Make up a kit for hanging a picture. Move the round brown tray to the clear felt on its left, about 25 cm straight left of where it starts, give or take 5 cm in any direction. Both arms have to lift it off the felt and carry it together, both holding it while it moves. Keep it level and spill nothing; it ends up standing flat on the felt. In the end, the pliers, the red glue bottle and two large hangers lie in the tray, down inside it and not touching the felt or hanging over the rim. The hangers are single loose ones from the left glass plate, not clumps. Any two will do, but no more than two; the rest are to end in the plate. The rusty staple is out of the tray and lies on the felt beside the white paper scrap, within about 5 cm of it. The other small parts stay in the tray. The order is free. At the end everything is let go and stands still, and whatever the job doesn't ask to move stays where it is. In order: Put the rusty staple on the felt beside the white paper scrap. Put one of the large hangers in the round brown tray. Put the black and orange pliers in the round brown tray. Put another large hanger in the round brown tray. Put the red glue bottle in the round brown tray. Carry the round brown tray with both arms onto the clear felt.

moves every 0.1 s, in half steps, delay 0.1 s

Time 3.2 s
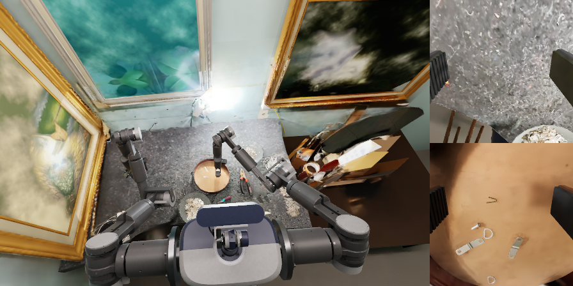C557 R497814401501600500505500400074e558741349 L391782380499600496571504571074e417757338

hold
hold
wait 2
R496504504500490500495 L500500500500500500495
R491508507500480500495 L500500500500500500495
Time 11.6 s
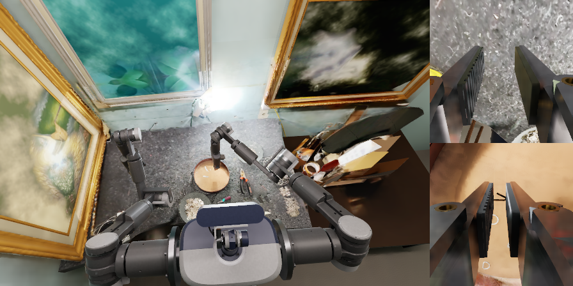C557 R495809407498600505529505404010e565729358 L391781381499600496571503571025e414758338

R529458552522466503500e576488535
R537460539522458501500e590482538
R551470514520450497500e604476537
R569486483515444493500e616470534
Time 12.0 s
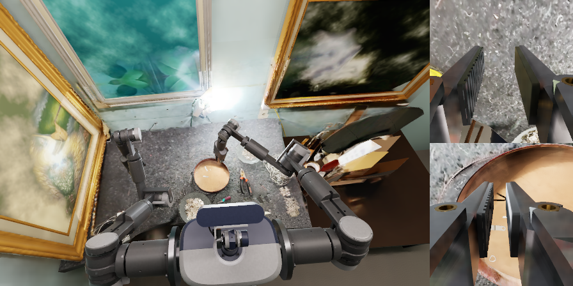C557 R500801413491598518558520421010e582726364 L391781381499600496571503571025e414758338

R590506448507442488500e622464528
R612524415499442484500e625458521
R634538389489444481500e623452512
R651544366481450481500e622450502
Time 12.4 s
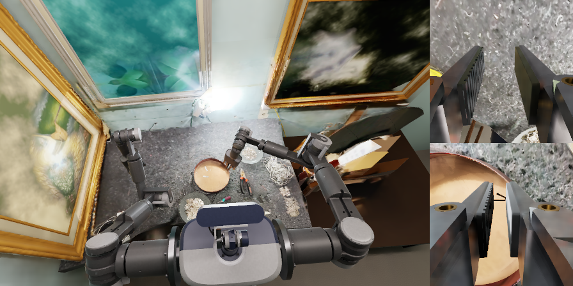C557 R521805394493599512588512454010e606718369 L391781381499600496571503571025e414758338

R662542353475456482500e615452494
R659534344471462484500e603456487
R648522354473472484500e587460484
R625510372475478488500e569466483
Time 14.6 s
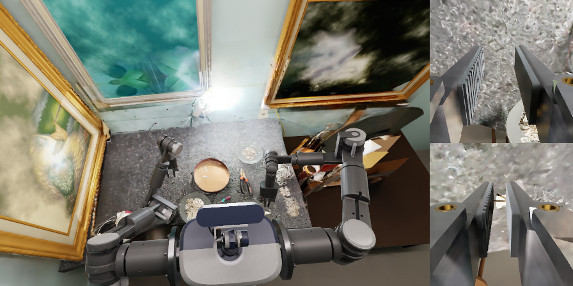C557 R565812347508598481599490489010e636705365 L440794380494600496599507514025e419765332

L627556400484548501500e522520477
L614554391484544501500e520518477
L594548386482540501500e519516479
L574540391484536501500e519514481
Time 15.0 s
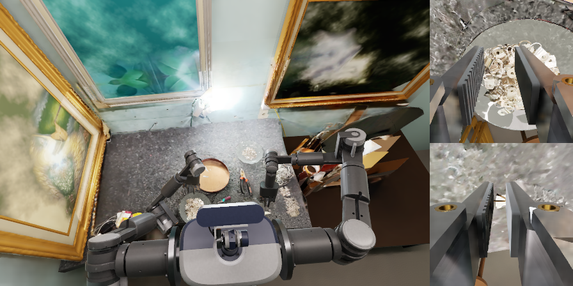C557 R565812347508598481599490489010e636705365 L465805357490598486598507480025e423768328

L555532405486528501500e515512483
L535522426490520501500e511508487
L519512457494512502500e507504492
L507506484e504502498
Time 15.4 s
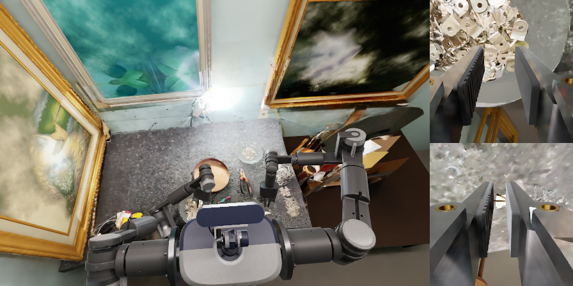C557 R565812347508598481599490489010e636705365 L473811341487597480593505464025e425770325

hold
hold
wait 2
R500506500 L501498490
R502512498 L501496480
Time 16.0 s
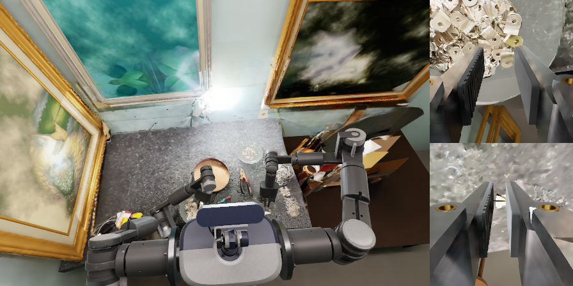C557 R565812347508598481599490489010e636705365 L473811340487597479593505464025e426771324

R502510498 L501498484
R502510498 L501504486
R502512498 L501508484
R502510500e494492504 L499508486
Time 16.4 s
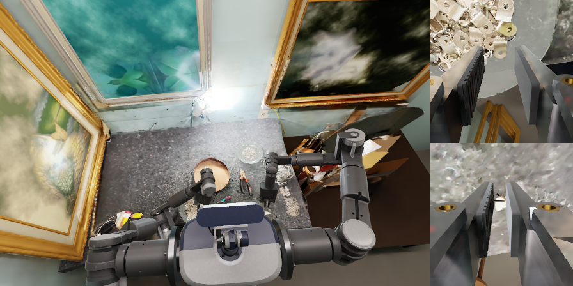C557 R566814346508598481599490489010e636706365 L474811337487597479593505464025e426772322

R502508500e492488503 L499510492
R502508500 L498512496
R502508500 L496514496
R502508500 L496512496
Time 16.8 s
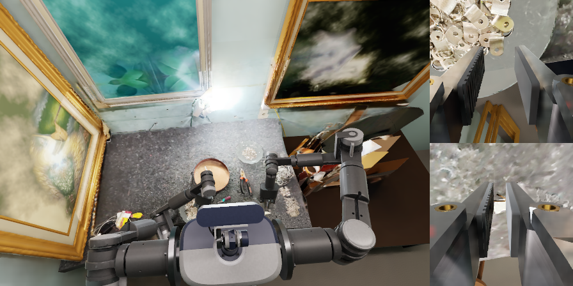C557 R566816346508598481599490489010e635705366 L474813335487597479593505464025e426773321

R500506500 L496510496
R500506498 L498510498
R500506500 L498510498
R500506500e492490503 L498508498
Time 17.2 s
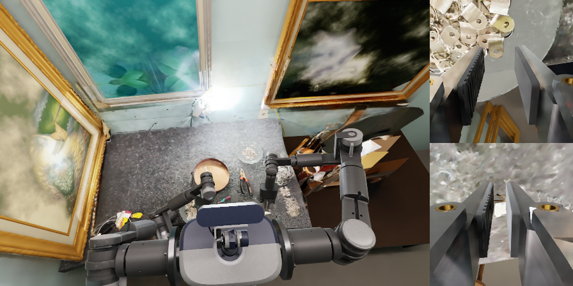C557 R566818346508598481599490489010e635705366 L474815335487597479593505464025e424774320

R500504498e492488505 L498508498
R502504502 L498508500
L498506500
R500502500 L498504500e507508486
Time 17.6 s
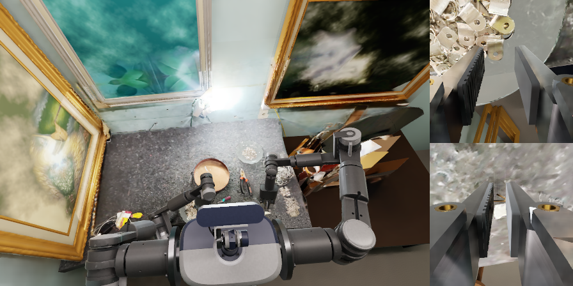C557 R566819346508598481599490489010e634705366 L474816335487597479593505464025e424775319

R500502500 L498504498e509508485
R500504500 L500504494
L500504498
R500502500e492488503 L500506500
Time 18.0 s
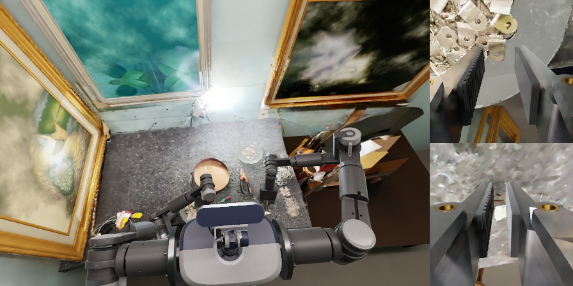C557 R566819346508598481599490489010e634704366 L473817334487597479593505464025e424776318

R500504500e492486505 L498506500
R502502502 L498504500
R502502500 L498504498
R500504500 L498506498e507506486
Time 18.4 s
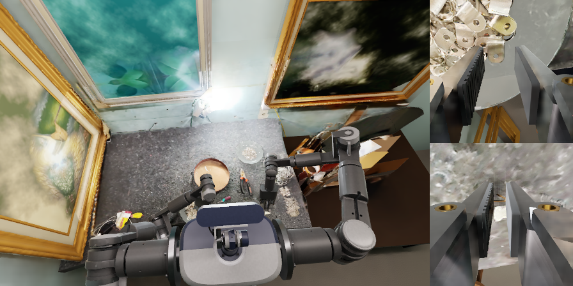C557 R566820346508598481599490489010e633703367 L473818334487597479593505464025e424776317

L498506500e507508486
R500504500 L500504496
hold
hold
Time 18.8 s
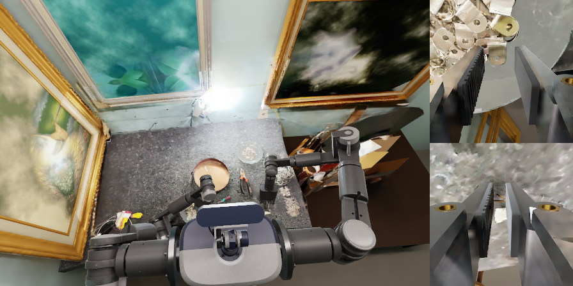C557 R566820346508598481599490489010e633703367 L473819334487597479593505464025e425777316

Re494490504
Re494490504
hold
hold
hold
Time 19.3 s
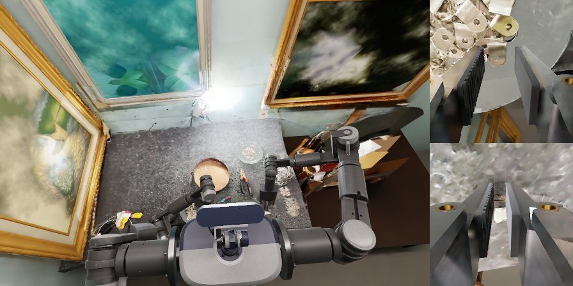C557 R566821346508598481599490489010e633703367 L473819334487597479593505464025e425777316

hold
R500500500500500500540 L500502500500502500495
R500500500500500500540 L500500500500502500495
R500500500500500500540 L500500500500500500495
R500500500500500500535 L502500500500500500495
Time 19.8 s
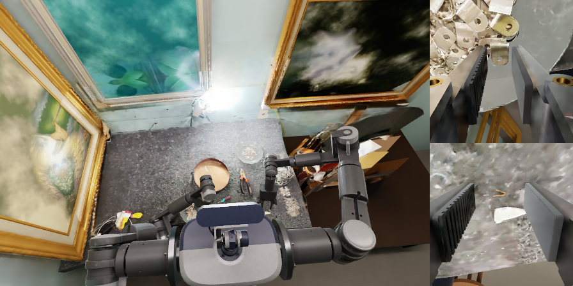C557 R566821346508598481599490489050e632703367 L473819334487597479593505463020e425777316

R500500500500500500524 L500500500500500500495
R500500500500500500513 L500500500500500500495
L500500500500500500495
L500500500500500500495
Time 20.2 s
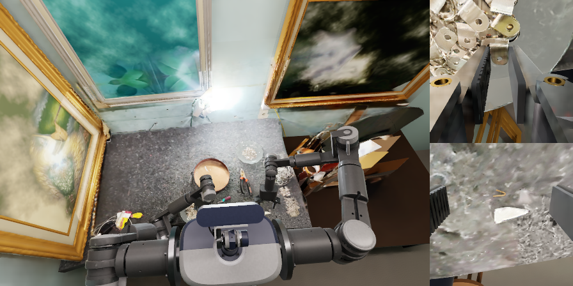C557 R566821346508598481599490489072e632703367 L473819334487597479593505463014e425777316

L500500500500500500495
L500500500500500500495
L500500500500500500495
R500494500 L500490500500500500508
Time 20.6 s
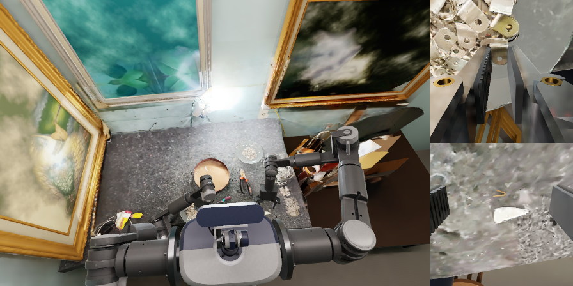C557 R566821346508598481599490489072e632702367 L473819334487597479593505463013e425777316

R500488500 L500480500
R500486502 L502474502
R500484502 L502474502
R500484500 L502474500
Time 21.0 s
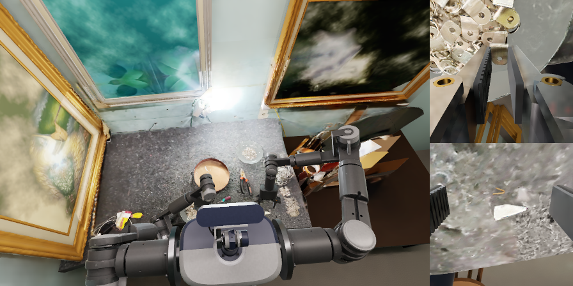C557 R566818346508598481599490489072e633701367 L472815334486597479593505463013e427776316

R500486500 L502474500
R500486502e494478504 L502474502
R500486502e494476504 L502474502
R502486504 L502474500e499486522
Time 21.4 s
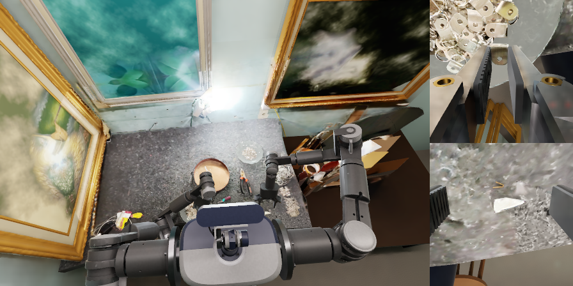C557 R566815346508598481599490489072e633698367 L472810334486597479593505463013e429775318

R500486502 L502474500e494484526
R500486500 L498474506
R500486500 L500474504
R500490500 L502486500
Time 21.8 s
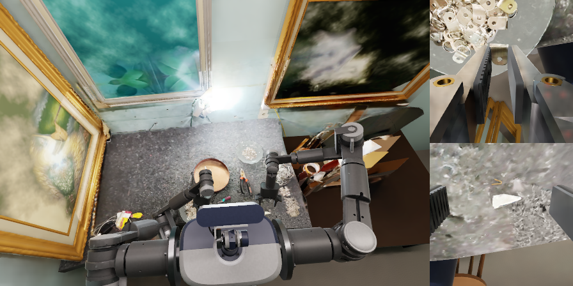C557 R566812346508598481599490490072e633695367 L472804334486597479593505463013e429772321

R500496502 L502496500e491494511
Le489496509
L496500504
hold
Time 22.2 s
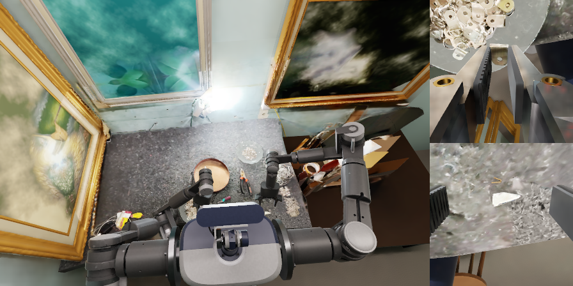C557 R566812346508598481599490489072e633695367 L473804334487597479593505464013e429771323

hold
L503502512502494500500e495496508
L509510545502480500500e488484523
L514520587504464500500e479470543
L512524625508450501500e470456558
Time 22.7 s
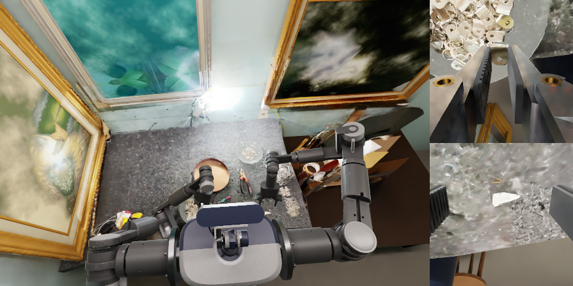C557 R566812346508598481599490489072e633695367 L476806343491597479597504477013e427768327

L502520652510442499500e465446566
L491512666510442497500e466440564
L483504659510446497500e470440558
L479498631508456497500e475450544
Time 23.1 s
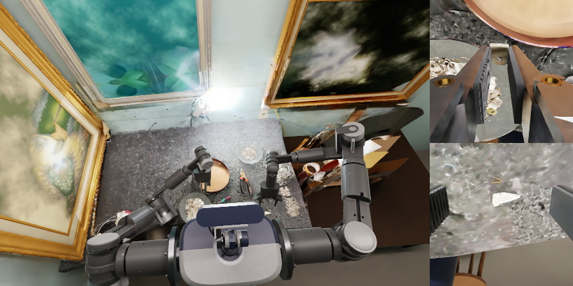C557 R566812346508598481599490489072e633695367 L476810376502599484598502520013e421758338

L482494583506474496500e484468527
L490496533502490498500e491488509
L495500508
L500500500
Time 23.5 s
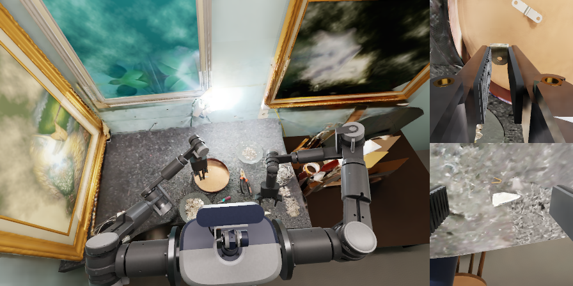C557 R566812346508598481599490489072e632695367 L474809387505599487595500532013e418753343

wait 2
R491502511500498500500e492502503
R473506544502494502500e478506506
R450510581506492504500e461512511
R432512610508492507500e447516514
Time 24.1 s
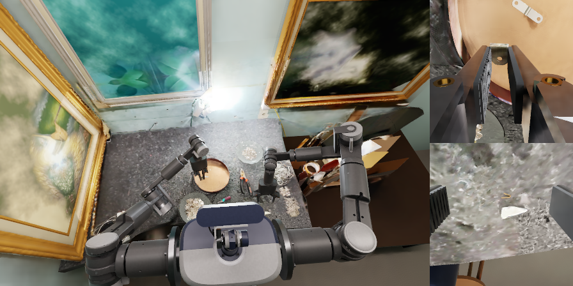C557 R561812356507598484599492493072e628696368 L474809387505599487595500532013e418753343

R419510623508490507500e437520516
R419508625508490507500e431522513
R422504613507490509500e433520511
R433500596506490506500e439516508
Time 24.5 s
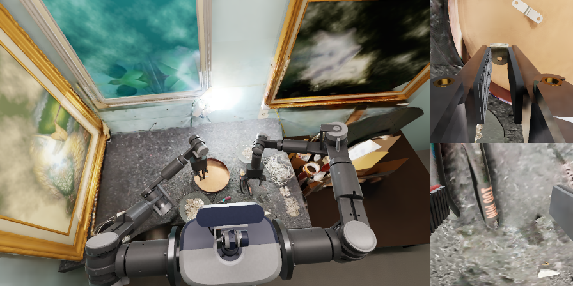C557 R545814383503599490600497502072e616699371 L474809387505599487595500532013e418753343

R449500571504492506500e452514505
R467500540e472508502
R489500513e488504501
hold
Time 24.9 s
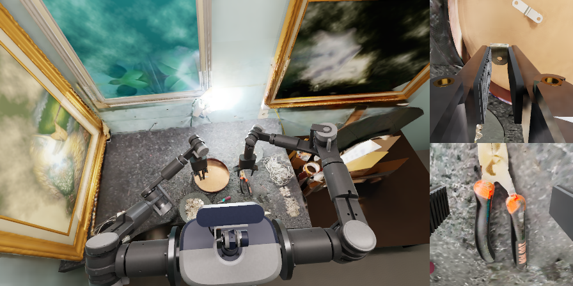C557 R538814393500600492600500505072e609701372 L474809387505599487595500532013e418753343

hold
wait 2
R503500488 L498510500
R503500480500498500500 L498518502
R503500486 L498512500
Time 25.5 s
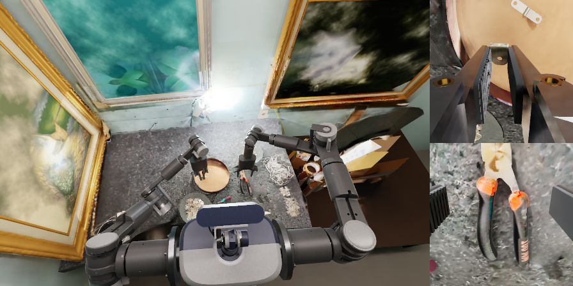C557 R538814390500600491600500506072e609701372 L474811387506599487595499532013e417753343

R503504488 L498512498e477490510
R503510486500498500500 L498516500e475488510
R505510488 L490514505
R503510492 L496512502
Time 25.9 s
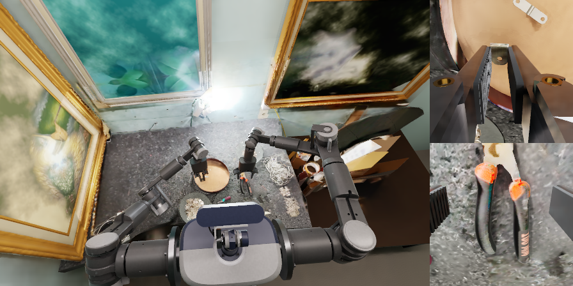C557 R538815388500600492600500507072e610702372 L474814386506599486595499532013e415753343

R502514496 L498512500
R500514498 L498512500
R500512498 L500510500e490496503
R502512498 L500510498e490494505
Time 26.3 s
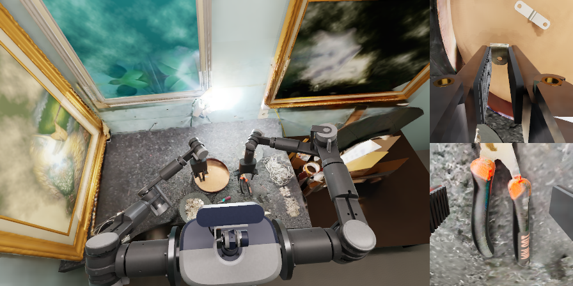C557 R538817387500600491600501507072e610703372 L474816386506599486595499532013e414753343

R502510498 L496508500
R500510498 L498508502
R500508500 L498508500
R500508498 L498506500
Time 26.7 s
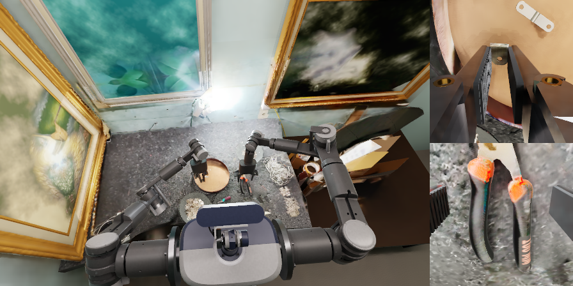C557 R539819387500600491600500507072e610704372 L474817387505599487595499532013e413753343

R500508498 L500506500
R500506498 L500504500
R500504500 L500504500
R500504500 L500504500
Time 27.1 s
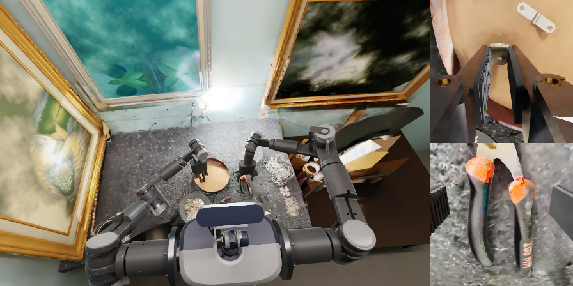C557 R539821387500600491600500507072e610705371 L474818387505599487595499532013e413753343

R502506500 L500504500
R502506500 L500504500
R500506498 L500504500
R500504498 L500506498
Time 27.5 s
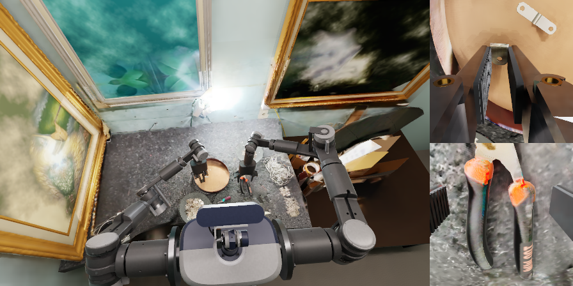C557 R539822387500600491600500507072e610706371 L474819387505599487595499532013e413753343

R500504500 L498504500
R500506500 L500504500
R500506498 L500504500
R502504500 L500504500
